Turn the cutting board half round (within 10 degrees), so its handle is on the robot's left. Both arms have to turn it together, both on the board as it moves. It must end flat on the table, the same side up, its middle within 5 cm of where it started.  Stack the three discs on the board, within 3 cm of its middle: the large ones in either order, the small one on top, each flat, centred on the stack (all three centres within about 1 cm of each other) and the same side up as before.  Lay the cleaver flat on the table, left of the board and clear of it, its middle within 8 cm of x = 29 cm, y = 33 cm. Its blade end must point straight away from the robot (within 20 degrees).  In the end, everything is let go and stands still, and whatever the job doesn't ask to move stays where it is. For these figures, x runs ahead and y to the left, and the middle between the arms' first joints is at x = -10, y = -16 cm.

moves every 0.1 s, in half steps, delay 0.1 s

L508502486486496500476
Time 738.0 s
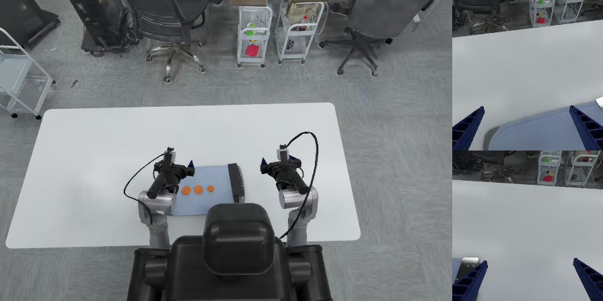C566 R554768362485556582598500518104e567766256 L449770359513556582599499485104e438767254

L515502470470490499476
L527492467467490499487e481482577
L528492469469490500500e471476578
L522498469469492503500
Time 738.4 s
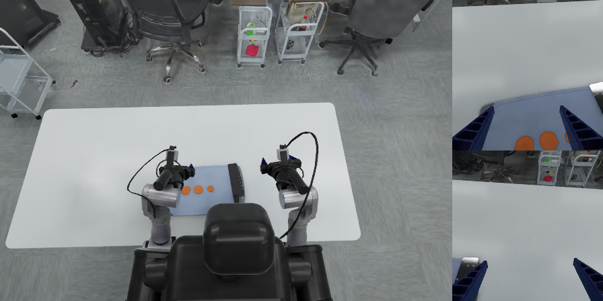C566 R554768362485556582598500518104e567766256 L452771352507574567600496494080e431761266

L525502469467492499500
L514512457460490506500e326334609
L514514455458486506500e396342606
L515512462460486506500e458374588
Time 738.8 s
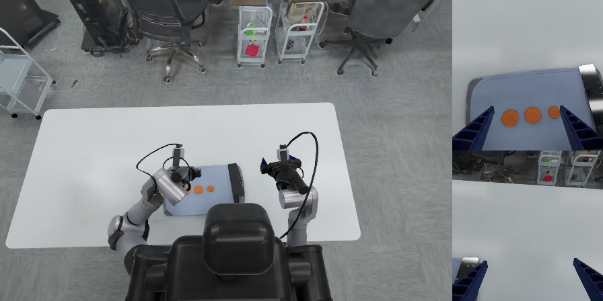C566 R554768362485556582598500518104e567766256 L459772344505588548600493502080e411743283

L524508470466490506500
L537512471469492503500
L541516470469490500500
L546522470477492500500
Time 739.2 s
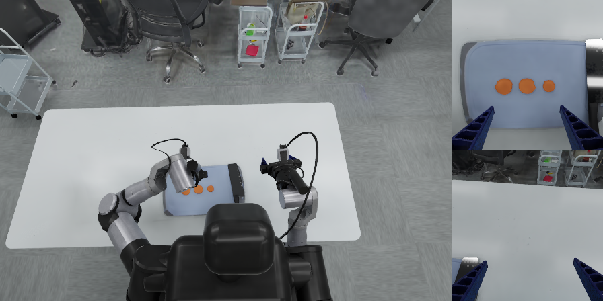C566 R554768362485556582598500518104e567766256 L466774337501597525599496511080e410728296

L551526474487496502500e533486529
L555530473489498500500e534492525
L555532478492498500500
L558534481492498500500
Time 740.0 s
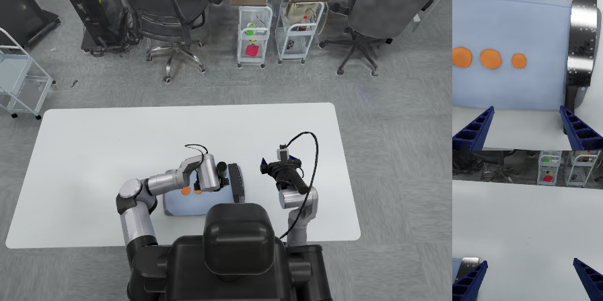C566 R554768362485556582598500518104e567766256 L488787329500599511599498516080e427726305

L555534484493498499500
L555534484493498499500e544488515
L555536484492498500500e547482518
L531520494
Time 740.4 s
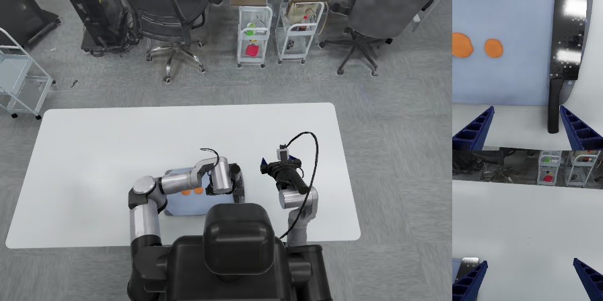C566 R554768362485556582598500518104e567766256 L499794325500600506598498517080e436727307

L527518493496498501500
L532520493
L537522488496498499500e533490507
L520512494e516480510
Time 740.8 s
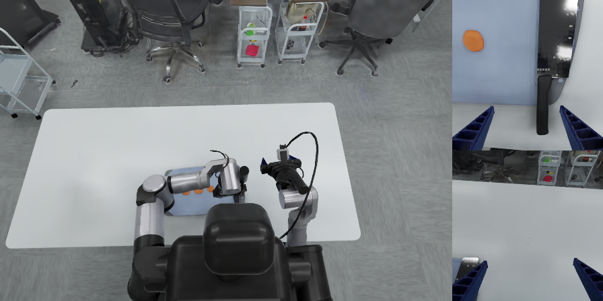C566 R554768362485556582598500518104e567766256 L506798323501600503598499519080e442727309

L511508500
L516510496499500501500
L520512494
L516508496
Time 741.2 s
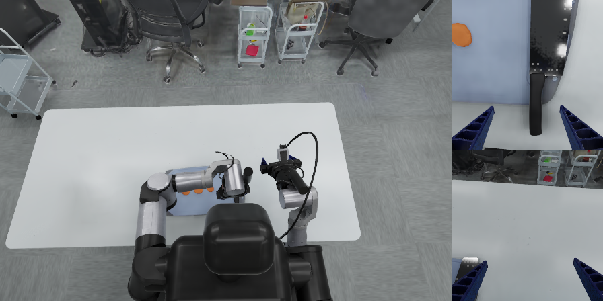C566 R554768362485556582598500518104e567766256 L509800322500600502598500519080e445725309

L511508497497500500500e513490504
L513508498e514486506
L511506500
L513506496
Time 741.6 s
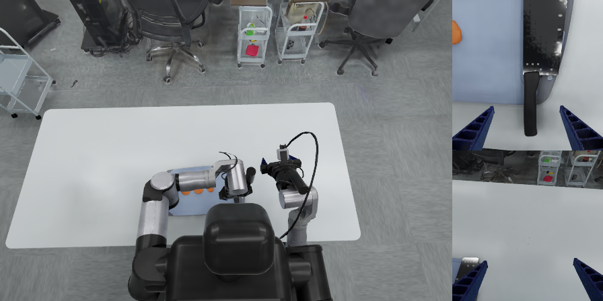C566 R554768362485556582598500518104e567766256 L511802322500600501598500519080e448724310

L508504497
L504502499
hold
hold
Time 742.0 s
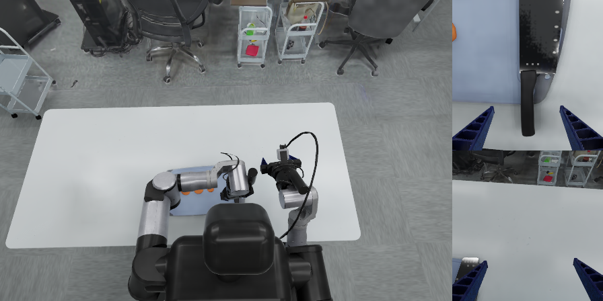C566 R554768362485556582598500518104e567766256 L512802321500600501598500519080e449725309

hold
L503530503499502499491
L503558503499502499491
L499566499499500501482
L499560496499500501482
L499534499499500501482
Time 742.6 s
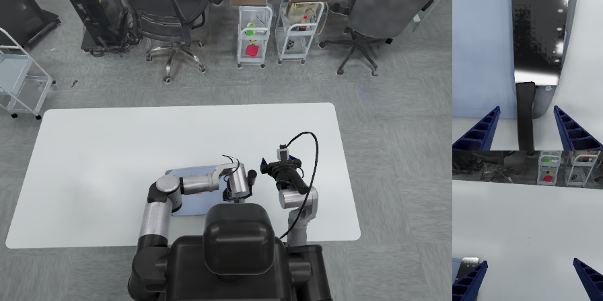C566 R554768362485556582598500518104e567766256 L513813322501600500598499518058e451729308

L496516499499500501482
L500506500500500500482
L501504499500500500482
L500504497500500500482
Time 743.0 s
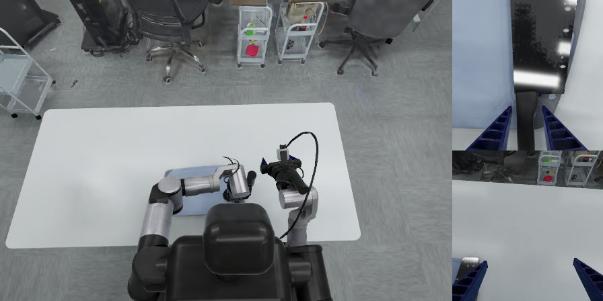C566 R554768362485556582598500518104e567766256 L512815322500600500598500518032e451730307

L499502499500500500482
L499502499500500500483
L499500499500500500491
L499500499500500500491
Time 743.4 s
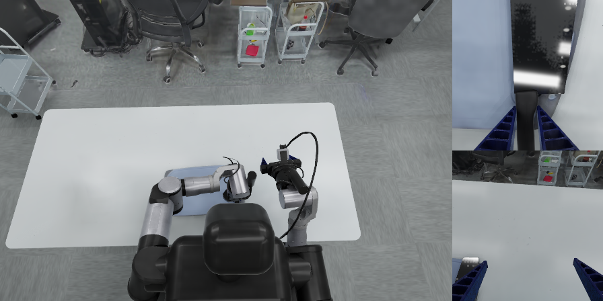C566 R554768362485556582598500518104e567766256 L512816322500600500598500518026e451729307

L500458500500500500491
L500418500
L506436506
L503478503
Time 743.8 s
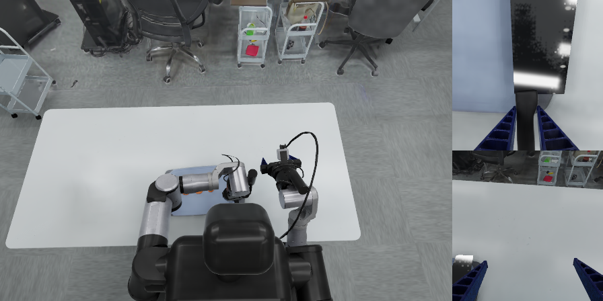C566 R554768362485556582598500518104e567766257 L512806322500600500598500518026e450727309

hold
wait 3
R499500496494500500500 L473498502
R496502490489498500500 L443498503500502500490
R496500490489498500500e544488526 L429500503
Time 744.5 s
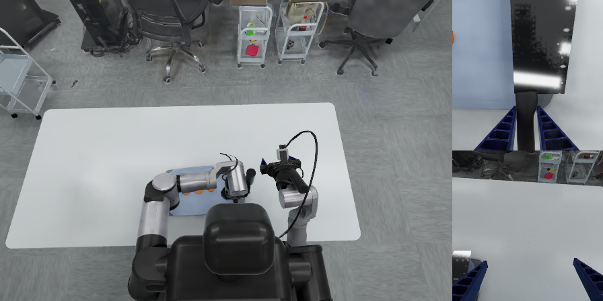C566 R553769360484559579598501519104e569765259 L506805323500600501598500518026e445725309

R498500490487500499500e555484526 L435500501
R496502487487498496500 L436500502499504499490
R491502489487496499500 L435498503
R493502490486496500500e538480529 L434498502
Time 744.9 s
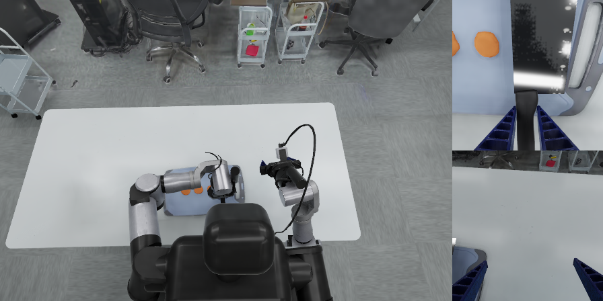C566 R552769358484566573598502520104e576763264 L492806323499600500599501516026e431725307

R496502493487498499500e548476531 L435500501500502500490
R494504492489498497500 L435500501e442504476
R490506490487498499500 L436498502500504497490e443504472
R491504492487498499500e530476529 L434500502
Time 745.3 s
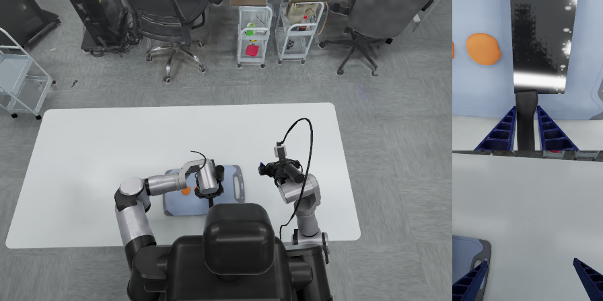C566 R551770356483573567598504520104e581759270 L478806323500600500599501514026e419723303

R491504492486498500500e541470529 L435500503
R494504492487498499500 L435500503500502500490
R491504492487498499500 L435498503
R490506493487498499500e523474528 L435498503
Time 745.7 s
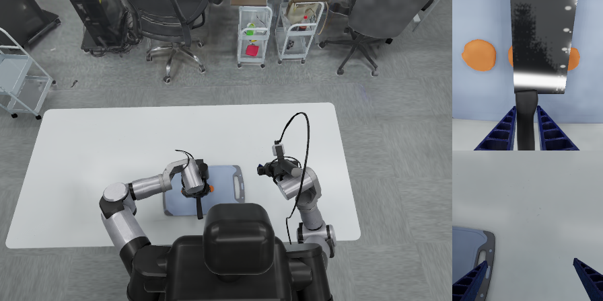C566 R549770354483579559598506521104e586755276 L464806324499600500599501513026e408721298

R490506493487498499500e531468528 L434500505500502500490
R491506494486498497500 L434500505
R489506492487498499500 L434500505501502499490e460492464
R489506494487498499500 L434500505e461492462
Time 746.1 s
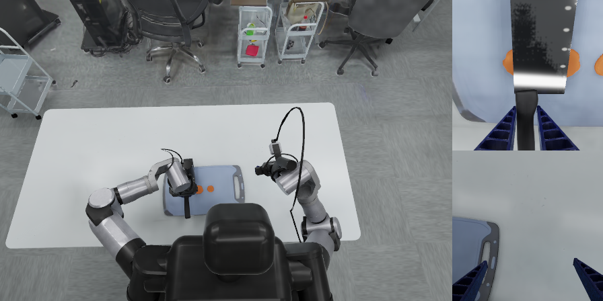C566 R547771352482584552597508522104e589749282 L450806325500600500599500511026e400717292

R490508493487498499500e524464527 L434500502500502500490
R487508496487498499500e519468527 L432500503
R483510494490498499500 L431500505
R479510496490500499500 L429500506500500500490
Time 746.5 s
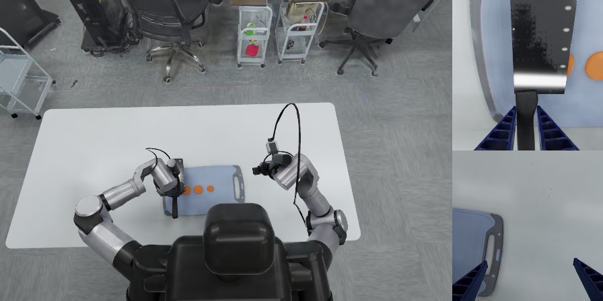C566 R544773351482588544597509522104e592744286 L436806325500600500600500509026e393714285

R480512495490500499500e507476521 L431500508
R479512496493498499500e514472520 L431500508501500499490
R482512499494498497500 L431500505
R477512497494498500500 L428500505500500500490
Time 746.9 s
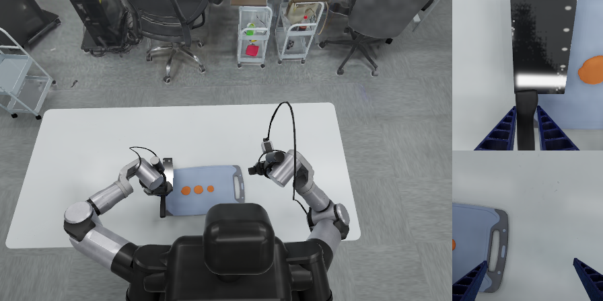C566 R540775350482590539597509522104e592740290 L422806326500600500600500508026e388710279

R477512497493500501500e504478518 L429500506500502500490e487496476
R479512499492500500500e509470523 L431500508e488498477
R483510503494500497500 L431500505
R479512502496500499500 L427498506501500501490
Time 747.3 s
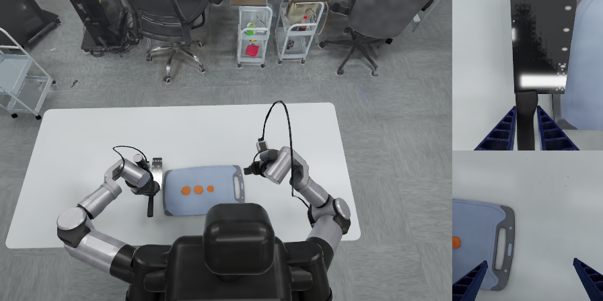C566 R535777350482592535597511522104e592737294 L408806327501600499600499506026e386709275

R477512500494498500500e499478518 L427498506
R477512500494498500500e504468521 L428500505
R483512506496500499500 L429500506500500500490
R480512503496500499500 L427502506501502501490
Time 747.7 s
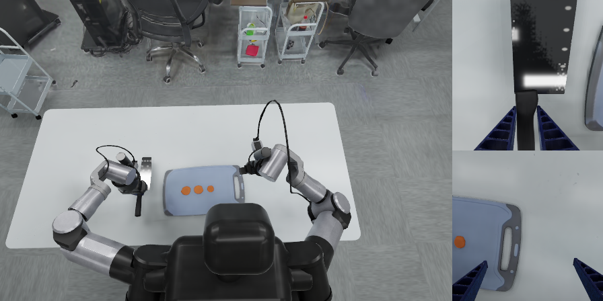C566 R531780350482593531597511522104e591733297 L394806327500600499600500504026e384707273

R477512503494500500500e492478520 L428502508
R486506500e506470517 L455502503
R494506503 L468512505
R489508503497500500500 L469524506
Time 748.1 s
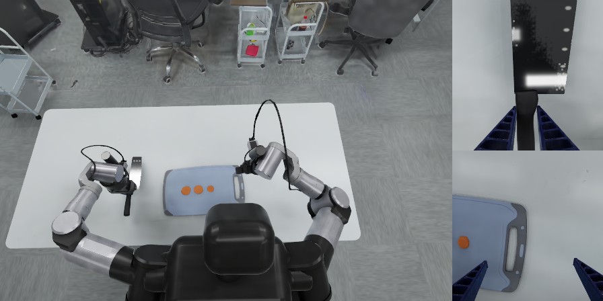C566 R528781350482594529597512522104e590730300 L384807328500600500600500503026e384708272

R486508503 L466526503500500500490
R490504502e502476513 L482514502
R493504501499498499500e504472513 L493516501
R499504504 L499522501
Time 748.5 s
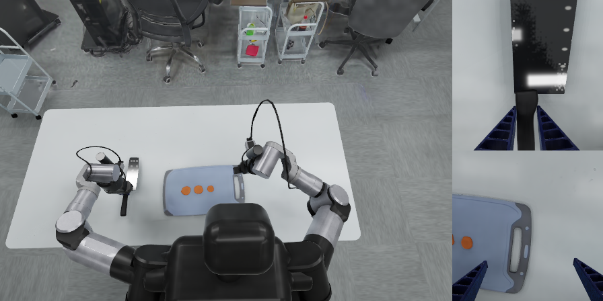C566 R525782351482594527597512522104e589728302 L379811328500600500600500503026e385711273

R494504500497500500500 L499524499
R493504499 L497518500
R494502500e500484508 L499516501
R494502500e502480510 L499514501
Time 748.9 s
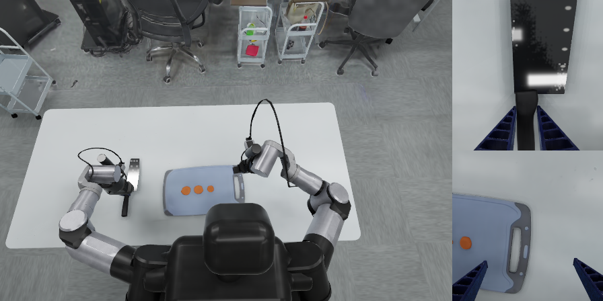C566 R524783351481595526597513522104e589726303 L379814328500600500600500503026e386713274

R500502503 L497514500
R499504501499500499500 L497514500e506520500
R499502501 L499512501e506518500
L501506501
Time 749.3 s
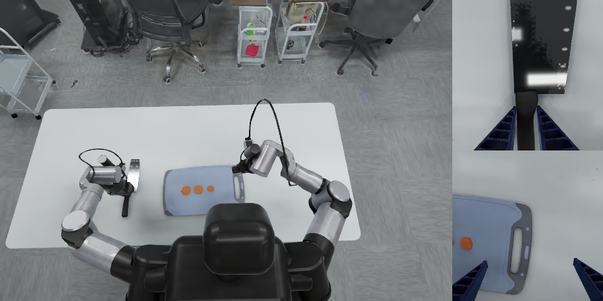C566 R524783351482595526597513522104e589725304 L378817328500600500600500503026e387715274

L503504500
L503504500
L503504500
L503504500
L503504500
L503504500
L503504500
L503504500
L503504500
L503504500
L503504500
L503504500
R487506487497502500460 L503502500500500500521
R477514475494502500460 L503500500500500500521
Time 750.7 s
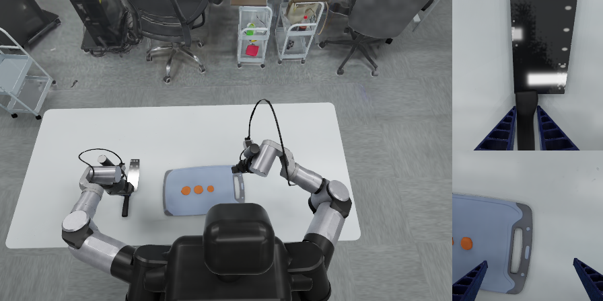C566 R523784350482595525597513521090e588725304 L378817328500600500600500503031e387715274

R471516469494502500460 L501470499499500499514
R471516469496502501460 L500442500
R471516466496502501460 L516440515
R473516468494502500460e489498506 L538456524
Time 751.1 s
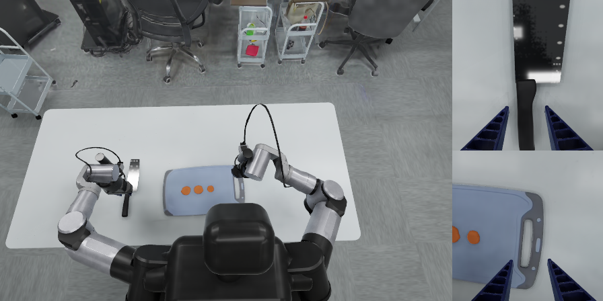C566 R517787344482596522597514519027e585727305 L379809329500600499600500504045e386712274

R473516468494502500474e489494509 L557476531506502497500
R473514471497502500491 L560488533510502496500
R471514469496502501500 L564496532508502494500
R470514468496502501500 L565498533508502494500
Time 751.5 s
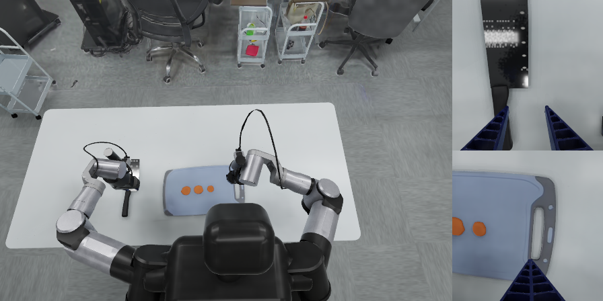C566 R511790337482597518598515516000e582728305 L391806334503600503600497504045e386711275

R473516468494502500500 L567498535508502494500
R471518466494500500500 L567498535507502496500
R474516469494502500500e483500506 L567498535507502496500
R474516469494504500500e485498507 L565498533507500496500e517526517
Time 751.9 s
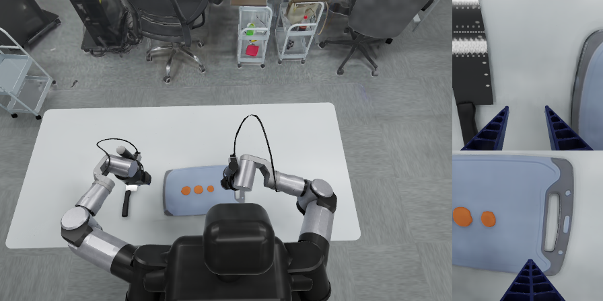C566 R506794331483597514598515514000e578730306 L405807341506599508600494503045e389714278

R471514472496502501500 L565498533507500496500e519528518
R471516469496502501500 L567498532506500494500
R473518471494504500500 L564498532504502496500
R471518469494502500500 L565498533506502497500
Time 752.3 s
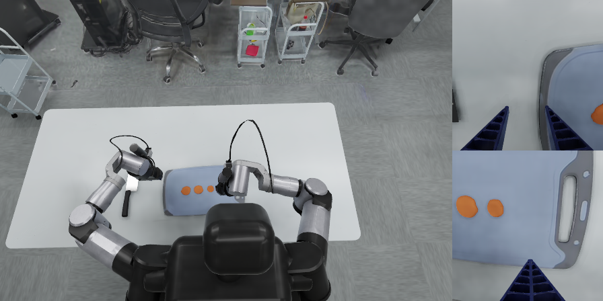C566 R500797324482598511598516512000e574732306 L418807348509599513600490503045e392718282

R474516469494502500500 L564500532507500496500
R474516469494504500500 L564498532507500496500
R474518469494504500500e480502503 L564498532507502496500
R474518469494504500500e480502503 L565498533507502496500
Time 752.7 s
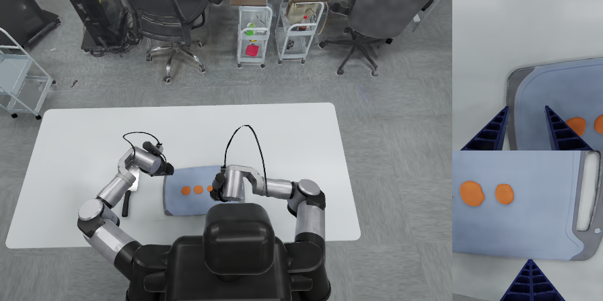C566 R495800318483598507598517509000e569734306 L431807354512598517599488502045e397722287

R473516471 L563500533504500496500
R471516469496502501500 L563500533504500496500
R473516468493502501500 L560498533507500496500
R473516471493504501500 L561498532507500496500
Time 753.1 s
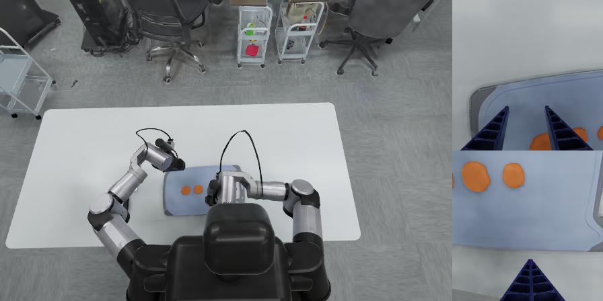C566 R489803312483598504598517507000e565736306 L444807360515597521599484501045e404725292

R483510483 L537498519e524518513
R484510485 L533498518504500499500e524518510
R483510483497502500500 L533500521
R481510479 L540500519503500497500
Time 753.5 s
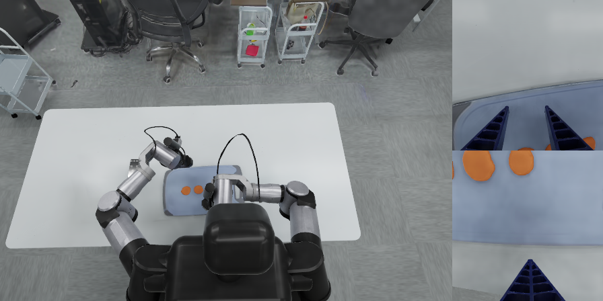C566 R485805308482598502598518506000e562737305 L453807365517596523598483501045e408728295

R490506490e496494504 L518498513
R491506492499502501500e497492506 L516500510
R493506493 L518498513501500499500
R494506492497502500500 L520498511
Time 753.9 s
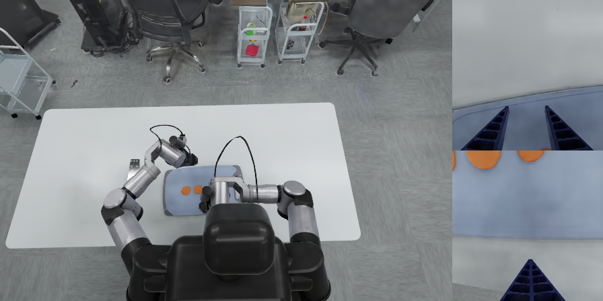C566 R484807305482598501598518505000e560737305 L457807367518595524598481500045e412728297

R493504493 L513498510503498500500
R491504494 L513498510
R491504494 L513498507
R494504494 L513498507501502499500
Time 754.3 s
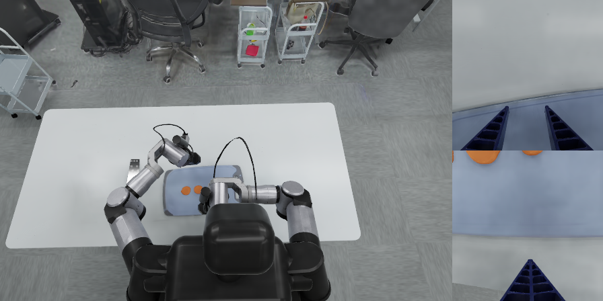C566 R482807304482598500598518505000e558738305 L460807368518595525598481501045e414729298

R494504494499502501500 L511500508
R494502494 L509500506
R497500497e499492507 L504498504
Re500490506 L500498503
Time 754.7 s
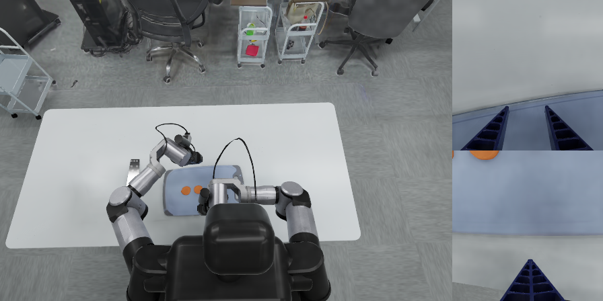C566 R481808303482598499598518504000e558738305 L462807369519595526598481500045e415729299

hold
hold
hold
R499526501 L500524503501498499460
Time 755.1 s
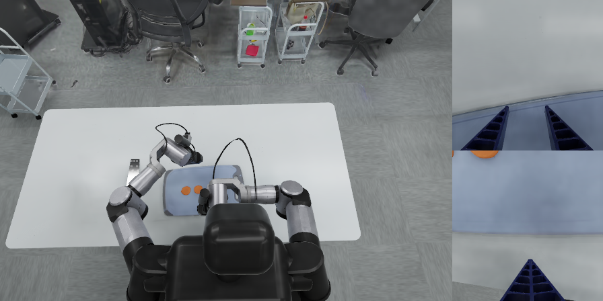C566 R481808303482598499598518504000e558738305 L462807369519595526598481500045e416730299

R499552501 L500552500501498499460
R504558499 L497558494499500501469
R501546499 L497546497499500501489
R501524504500502497500 L496524496
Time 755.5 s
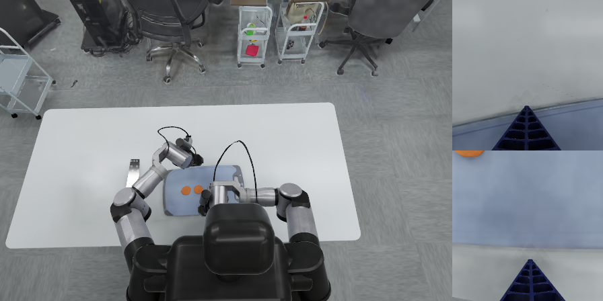C566 R481817304481598500598519504000e558740303 L462816370519595527598481500000e418733298

R506508508 L491510486500498503500
R516500513500500494500 L479500485499498507500
R527500512500500489500 L470500485499500510500
R540498519501500487500 L456502482497498517500
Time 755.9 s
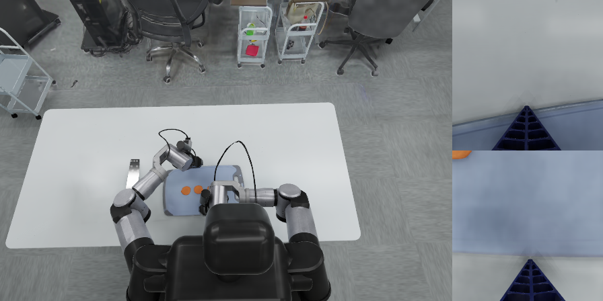C566 R484818305486599500599514503000e558740303 L459818367514595527599485501000e416733297

R545498522501500487500 L447502476496498521500
R548498531501500487500 L447502471493500518500
R546498536500500489500 L449502467493498516500
R543500542501502490500 L453504459493498510500
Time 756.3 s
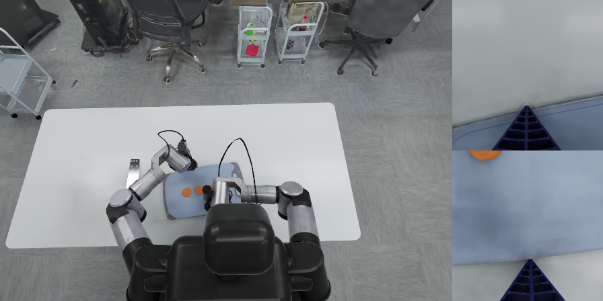C566 R493818309494600499600506504000e560737305 L448817363502597524600498503000e413732295

R539498546501502493500 L456506454493500504500e466506472
R534498551 L459506448492500503500e464506468
R533498555503502497500 L464506445490500502500
R526498556 L473506442490500499500
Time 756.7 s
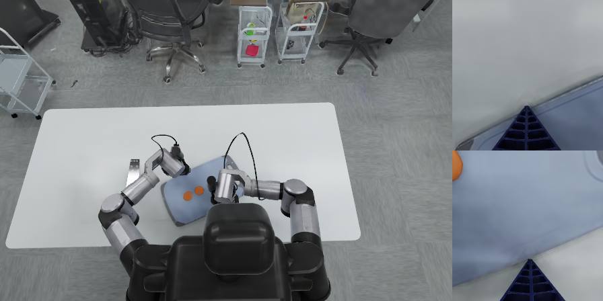C566 R501818317498600499600502504000e562735306 L440817355499598521600501504000e406731291

R520498556 L475506439490500499500
R518498559503502500500 L481506437489500500500
R513498561 L487506436487502499500
R506496562506502500500 L494504435489502497500
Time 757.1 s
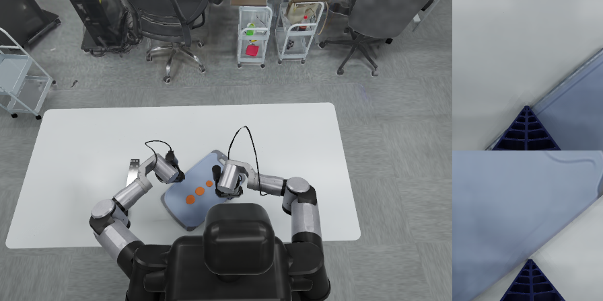C566 R506818328500600499600500504000e562732308 L435817345499599515600501504000e400729286

R502496561506502500500 L497504435489500497500
R496498558507502501500 L502504435487500499500
R492498559509502503500 L506504436487500499500
R488498558509500503500 L514504435490502499500
